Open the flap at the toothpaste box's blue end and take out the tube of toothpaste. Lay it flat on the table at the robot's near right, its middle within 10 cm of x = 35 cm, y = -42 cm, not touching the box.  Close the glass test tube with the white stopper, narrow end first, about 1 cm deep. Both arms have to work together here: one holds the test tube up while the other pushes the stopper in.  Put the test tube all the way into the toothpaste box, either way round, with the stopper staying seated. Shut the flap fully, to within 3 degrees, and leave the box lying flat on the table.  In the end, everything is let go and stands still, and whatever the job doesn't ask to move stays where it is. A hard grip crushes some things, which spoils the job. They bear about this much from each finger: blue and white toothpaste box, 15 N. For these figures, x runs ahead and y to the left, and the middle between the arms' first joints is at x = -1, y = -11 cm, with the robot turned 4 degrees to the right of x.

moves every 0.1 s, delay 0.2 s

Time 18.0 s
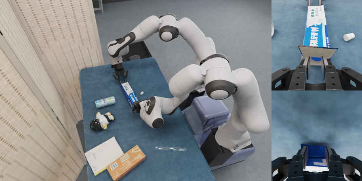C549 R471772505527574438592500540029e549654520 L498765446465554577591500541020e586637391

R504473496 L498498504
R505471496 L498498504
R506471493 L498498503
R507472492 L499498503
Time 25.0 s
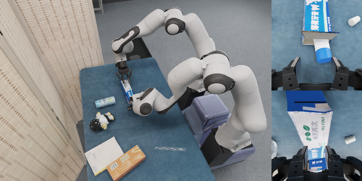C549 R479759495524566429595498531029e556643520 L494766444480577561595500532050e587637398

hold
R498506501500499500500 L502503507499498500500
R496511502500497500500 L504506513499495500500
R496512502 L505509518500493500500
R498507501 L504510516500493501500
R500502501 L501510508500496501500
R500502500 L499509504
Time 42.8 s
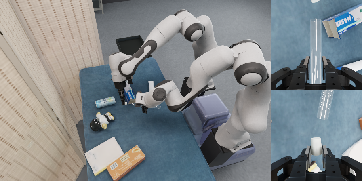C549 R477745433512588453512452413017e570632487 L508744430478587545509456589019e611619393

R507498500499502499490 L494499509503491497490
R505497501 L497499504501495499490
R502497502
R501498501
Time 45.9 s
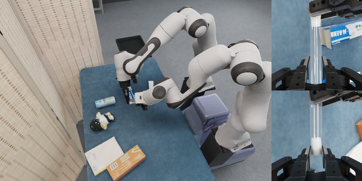C549 R484745435512587451508450414017e574628489 L505743435475585547491450586019e610620394

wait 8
R501500501500499499522
R500500500500499499522
R500500500500500499522
R495500499500501501513 L503501502
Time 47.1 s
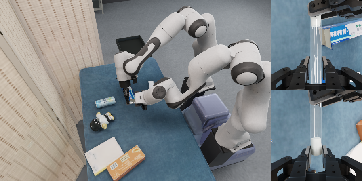C549 R485745435513586451509450414022e574628489 L505743435474585546491450586019e610620394

R489500499 L503500502
R484500498 L502500501
R477501513501499502500 L501503499498505501490
R476502528502498502500 L500507498495510503490
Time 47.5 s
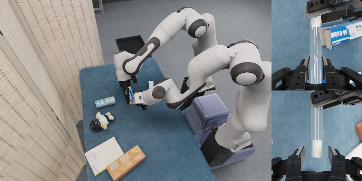C549 R485745435513586451509450414040e574628489 L505744435475585546491450586019e610620394

R483501547503496502500 L498514495492516505490
R492502554503495503500 L495518494489521507490
R497505555503495503500 L495520493489523507490
R498507555503495504500 L495518494489523507490
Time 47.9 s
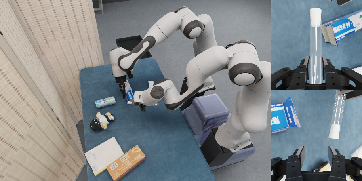C549 R477745446513588454513453413040e570630491 L505746434477587544507457590019e608621395

R497510554503495503500 L496518494490523506490
R498512554503496503500 L495518494490523505490
R499514548503496503500 L495518494491523504490
R499515542503496503500 L495518493491523504490
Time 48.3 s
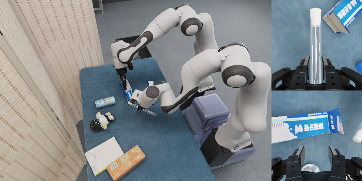C549 R477749474513591459523458412040e570629498 L503755431483592535547476585019e602625396

R498513532503497502500 L496518493491524504490
R497511527502498502500 L496518494491524504490
R496507520 L496516495492521503490
R497506516501499501500 L496514495494519502490
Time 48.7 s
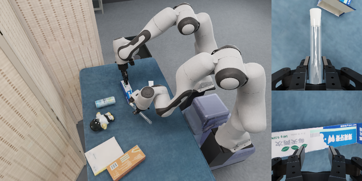C549 R478754491512592463529461413040e568630502 L502763428488595527576491564019e596629396

R497503507 L497512496495516501490
R496501501 L497510496496513500490
R495500499 L498507497497510500490
R495500500 L499505498498507500490
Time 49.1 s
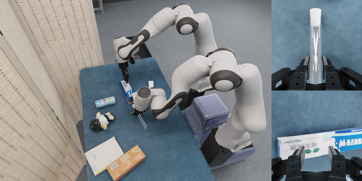C549 R479756496512593464531462413040e567630503 L501768427492597521591498541019e592632397

R495500500 L499503499499503500490
R497501500
hold
hold
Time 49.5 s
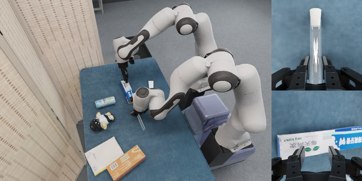C549 R478756496512593464531462413040e567631503 L501770426494598519594499534019e591633397

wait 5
R500508500 L496500510
R500515500 L492500521
R500517500 L490501528
R499512500 L490501525
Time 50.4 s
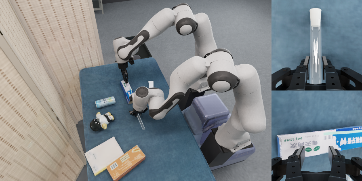C549 R478758496512593465531463412040e566631503 L500770429494598519594499534019e590634398

R499505499 L491503522
R499503499 L491503523
R499504499 L493504521
R499504500 L493503515
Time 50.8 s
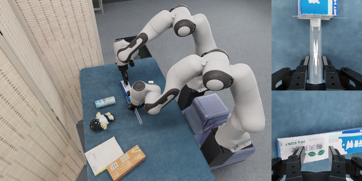C549 R478763496512593465531463412040e564633503 L496771440494598519594499534019e588638403

R499504500 L496501505500500500515
R499505500 L499500500500501500515
R499504500 L501500499500500500515
R500503499 L501500500500500500507
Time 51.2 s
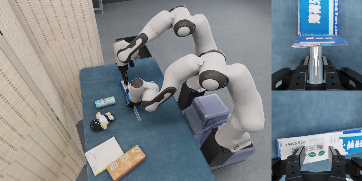C549 R478763496512593465531463412040e564634503 L493772445494598519594499533023e586640405

R500502499 L504500491
L507500482
L511500468502500501500
L514499462503500501500
